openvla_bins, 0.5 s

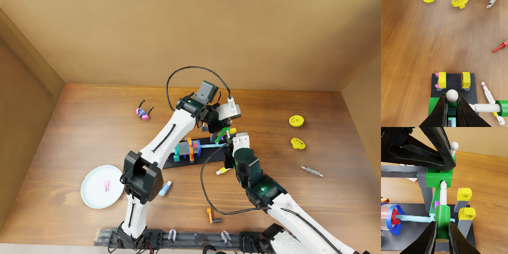R 158 69 754, -12 -51 85, 99 -12 7, 14. L 147 -12 779, 72 25 65, 13 87 -48, 10. Camera 895, 0 -49 -87

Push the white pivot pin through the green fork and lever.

127 126 129 128 128 128 0 128 128 128 128 128 128 0
